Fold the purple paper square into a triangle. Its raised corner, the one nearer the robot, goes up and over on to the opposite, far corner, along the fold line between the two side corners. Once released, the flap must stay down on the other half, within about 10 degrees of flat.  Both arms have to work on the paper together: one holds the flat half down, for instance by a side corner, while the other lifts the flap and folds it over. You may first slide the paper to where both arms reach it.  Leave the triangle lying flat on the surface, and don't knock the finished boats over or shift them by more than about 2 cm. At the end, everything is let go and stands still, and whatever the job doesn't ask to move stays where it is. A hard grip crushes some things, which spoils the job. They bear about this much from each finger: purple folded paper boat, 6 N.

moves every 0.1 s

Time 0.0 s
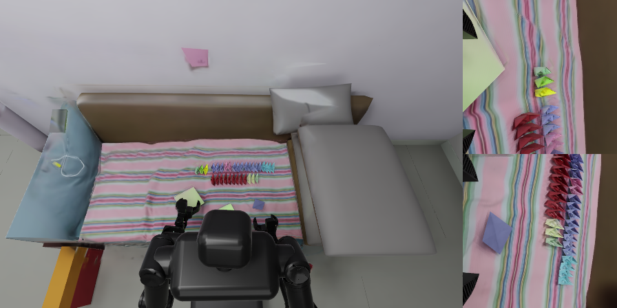C562 R555842326486560579598500518095e574756208 L444842351511558580599498488095e433770223

R501502501498504504460
R501503503496508509460
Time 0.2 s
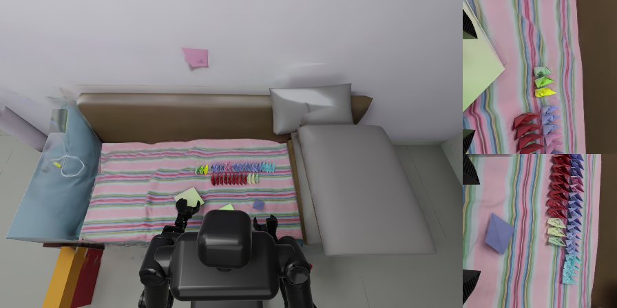C562 R555844325486561578599505514082e573756208 L444842351511558580599498488095e433770223

R502504506494514514460e500505506
R503505508493518518460e501507508
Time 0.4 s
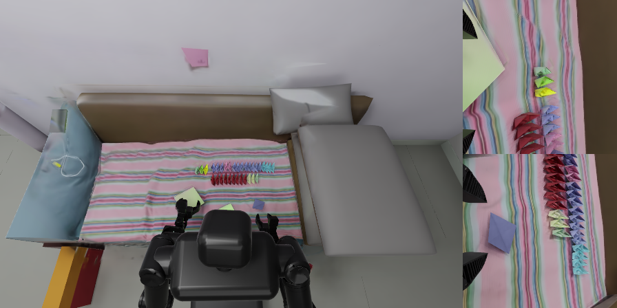C562 R556845326488563576598518501052e572757209 L444842351511558580599498488095e433770223

R501506508493517519467
R503506509492518520478
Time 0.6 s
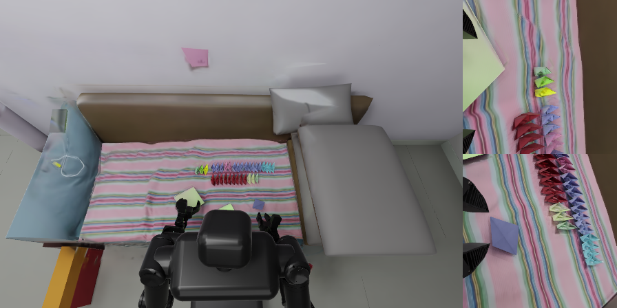C562 R555847327488566574594532487032e571759211 L444842351511558580599498488095e433770223

R505505510492519520489e494509509
R505504510492519519500e499509511
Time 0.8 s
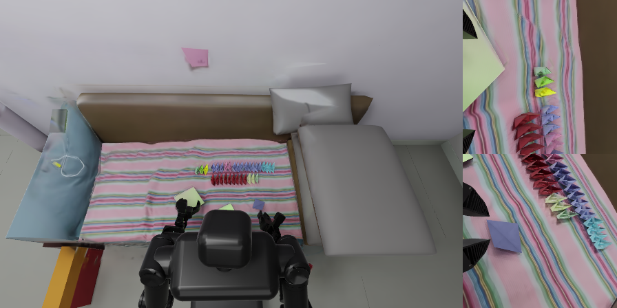C562 R556847329488569572585545472026e568761212 L444842351511558580599498488095e433770223

R504507508492518518500
R504508508492519519500
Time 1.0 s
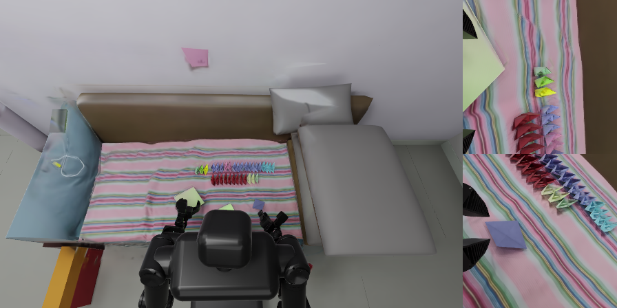C562 R556848330487571570577551462025e567762214 L444842351511558580599498488095e433770223

R505508507492519520500e496509512
R506507508492519519500e504508512
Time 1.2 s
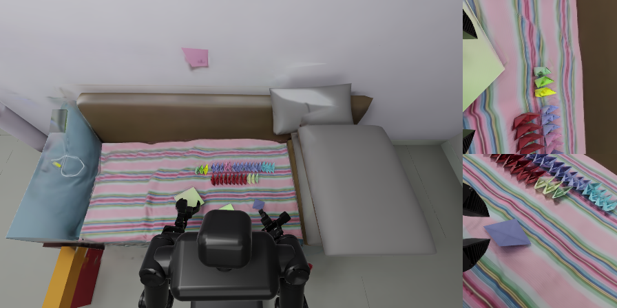C562 R557850332486573567557561445025e565765217 L444842351511558580599498488095e433770223

R506509507491518518500
R503508508492518519500
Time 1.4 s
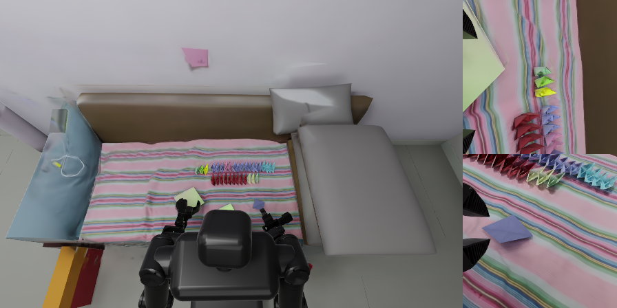C562 R557852333484575564540564434025e564766219 L444842351511558580599498488095e433770223

R504506506494515515500
R504505504495511511500e510503506
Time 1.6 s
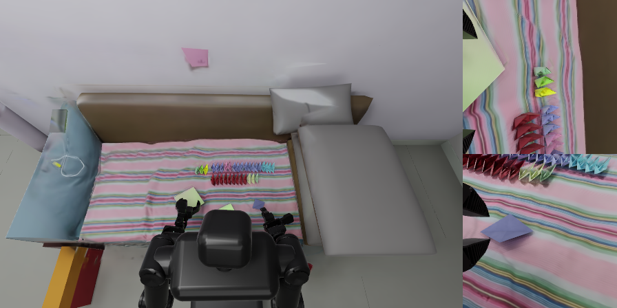C562 R558853334482576562526565428025e563768221 L444842351511558580599498488095e433770223

R503503502497506506500e513500503
R500502500
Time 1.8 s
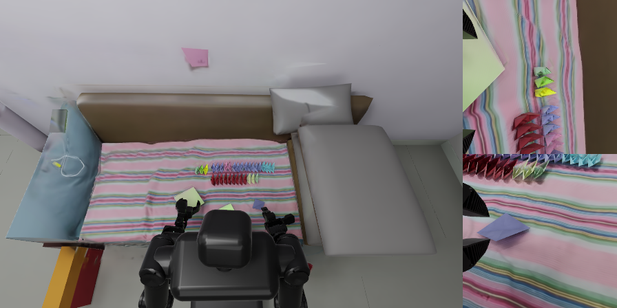C562 R559853335482577562522564427025e565768222 L444842351511558580599498488095e433770223

R498501500
hold
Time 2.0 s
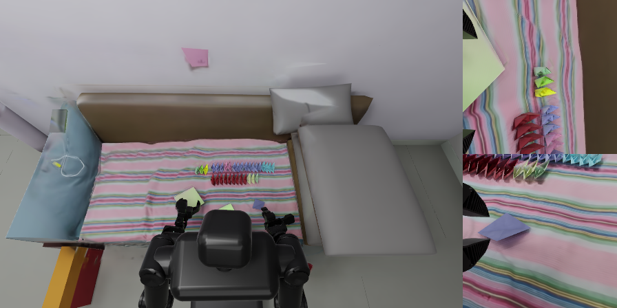C562 R559853335482577562522564427025e565768222 L444842351511558580599498488095e433770223

hold
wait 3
R502509500503499500500 L514501499498499498485
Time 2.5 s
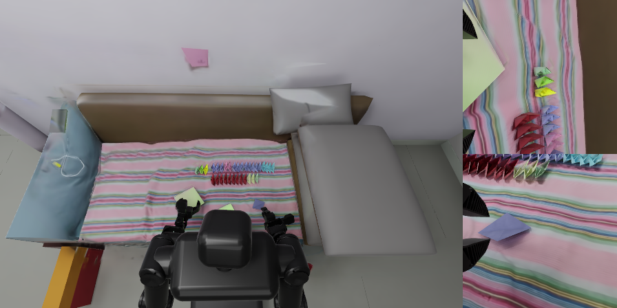C562 R558854335481576563522565427025e565768222 L444843351511559580599498488094e434770223

R504518500507498500500 L528501498496498496485
R504526503509498499500 L551500498494497493472e509504506
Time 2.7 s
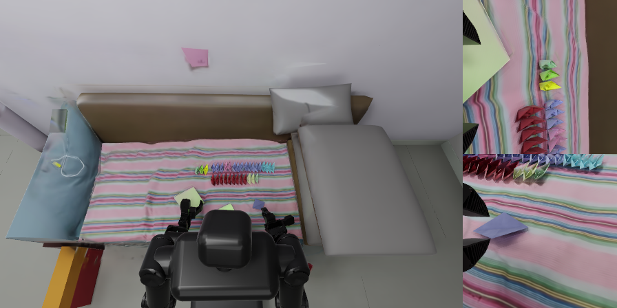C562 R559858336481571567523570432025e567768223 L451844349511562578599494491082e436771224

R502529508511497500500e523505518 L563501499492496491478e512506510
R497523514511497500500e525506522 L572502499491498490472
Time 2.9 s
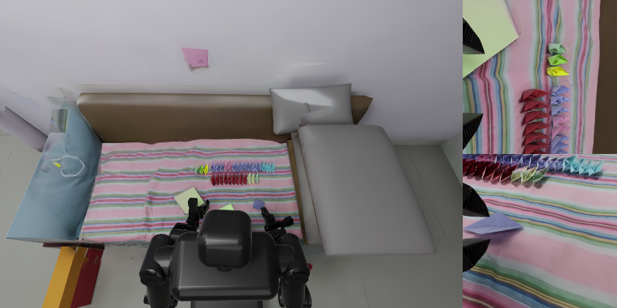C562 R560863338480565573524576439025e571769227 L464845348512567573599487495065e439772226

R496518514508497499500 L572501499491497489481
R492510511504498500500 L570502500490495489473
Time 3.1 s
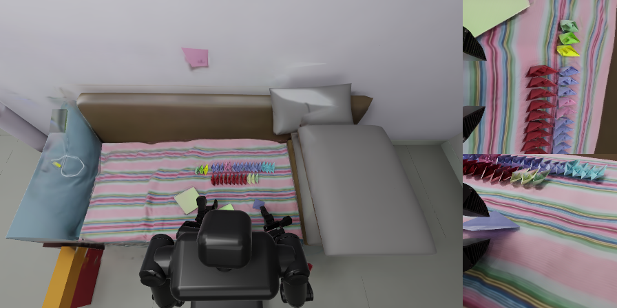C562 R559866341478561576525579444025e573771231 L478845348515571569598479500050e446773229

R498505507 L569506500488495488480e505511530
R499501503500500500480e513499505 L569509501487496487472e500512538
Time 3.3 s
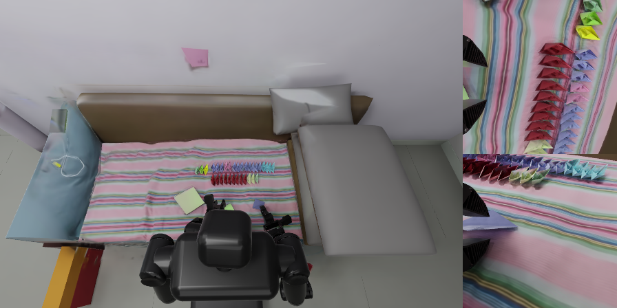C562 R559866342479561576525579444022e574771232 L493847347520576562595470507035e447775235

R499500501500500500480e516497504 L567511501487495487480
R498501499500498499487 L564514503485494486476
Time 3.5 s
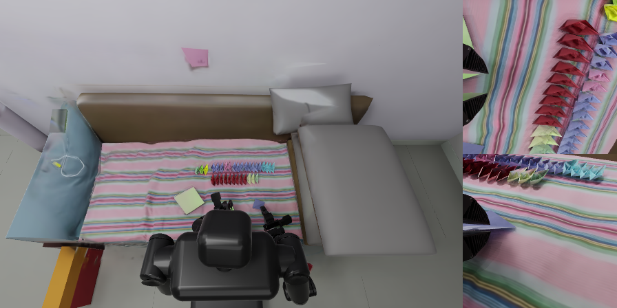C562 R559866342479561576526579444005e577771233 L507850346525580555591461515020e448777244

R497500500 L563517504483494484484e502506554
R499499500502500501500 L549519509483493484491
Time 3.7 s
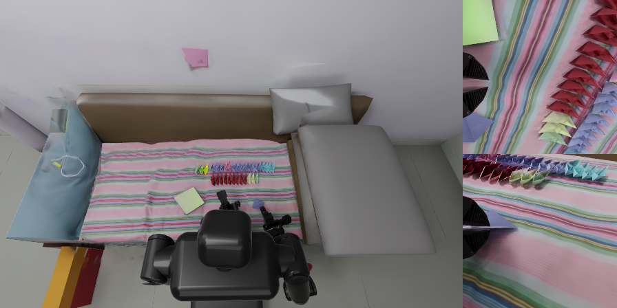C562 R558866343478561576526579445003e577771233 L520853347533583545584452526006e449778254

R500498500504500502500 L537523509483493485500
R499499499e510498502 L522520508487494489500
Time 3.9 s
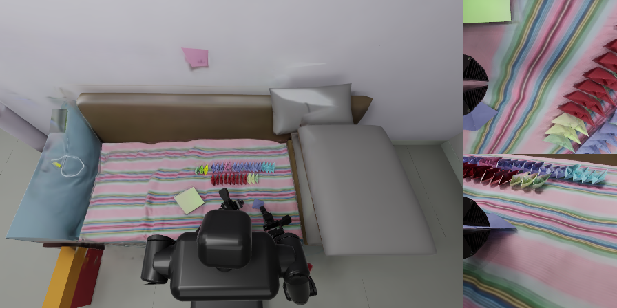C562 R558866342478559578524581446002e578770233 L526858348540584537577447536004e450778263

R498498498e511497501 L512514508491497493500
R487498497500501500500 L505507505496498496500
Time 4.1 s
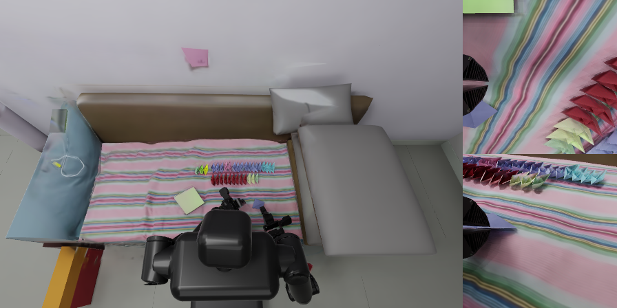C562 R558866342478559578525581446002e579770233 L528860349543584533573446541004e450778268

R478498496500503500500 L500501504
R472499494500504501500 Le489499510
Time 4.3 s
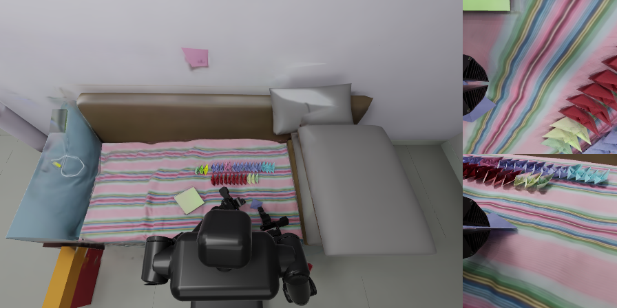C562 R553866341480559578523580445002e576770232 L529860349544583533572445542004e449778269

R474499494501504501500e491501496 Le486499512
R475499494499503500500e495501499
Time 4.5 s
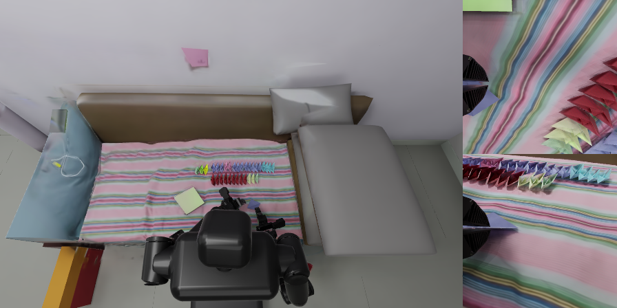C562 R549866340483559579521580444003e573771231 L528860350544584534573445541004e447777271

R473500494497502499500
R481500497
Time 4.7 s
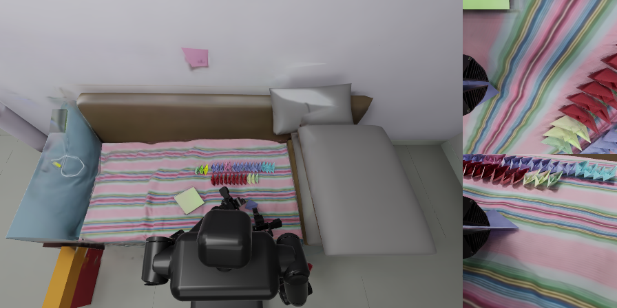C562 R544866339485561578521579442003e572771231 L529860350544583534573445541004e447777271

R488501498502501502500 L500502498e489498512
R499500500502501501518e510500506 L499501499e487497514
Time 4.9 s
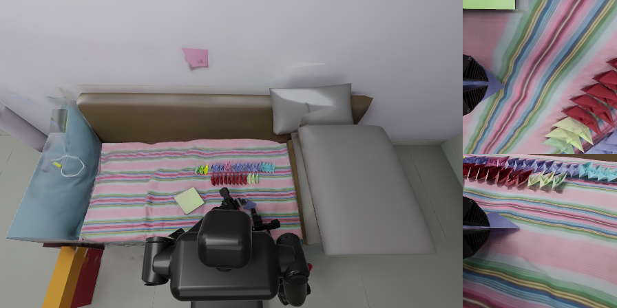C562 R543866339485560579519580443004e571771231 L529860349544583533573445542004e445777273

R500499499500500500518e515499506 L498501501
R498498501501498499513
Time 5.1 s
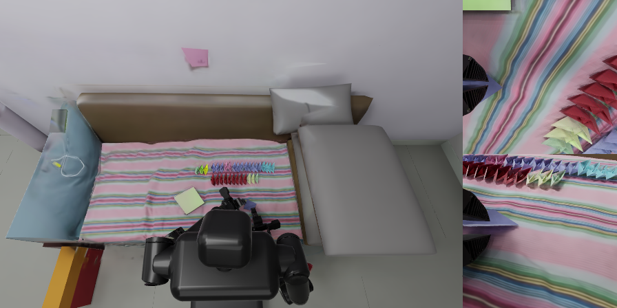C562 R543866339485560578520579443017e574771232 L529861350543584534573446541004e444777274

R497498501501499500505
R499499501
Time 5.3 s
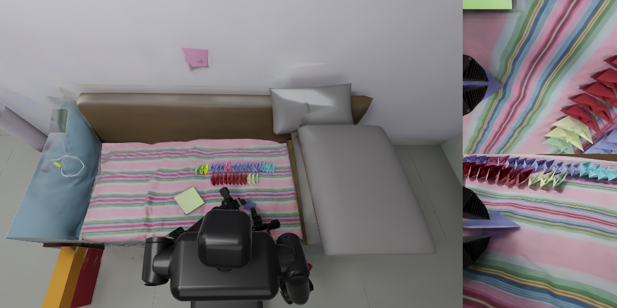C562 R543866339485560578520580443019e574771232 L529860349544584533573445541004e444777274

hold
hold
